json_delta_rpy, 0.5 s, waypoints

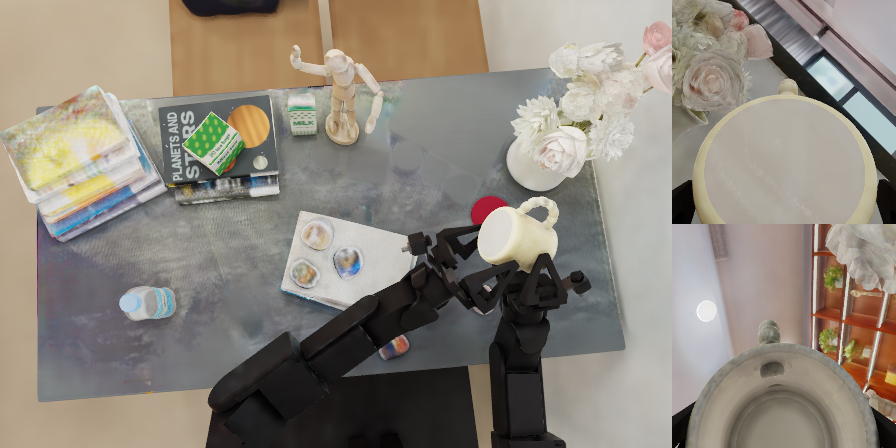R 373 -237 247, 79 4 61, 61 6 -79, 83. L 375 -185 253, 44 -82 37, -67 -2 74, 99. Camera 315 70 1002, 16 -2 -99, -10 -100 0

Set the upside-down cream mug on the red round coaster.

{"right": {"position": {"x": 0.0, "y": 0.1, "z": 0.0}, "grip": 0.42}, "left": {"position": {"x": 10.1, "y": -11.8, "z": 9.9}, "rotation": {"roll": 0.3, "pitch": 0.2, "yaw": 0.1}, "grip": 1.00}}
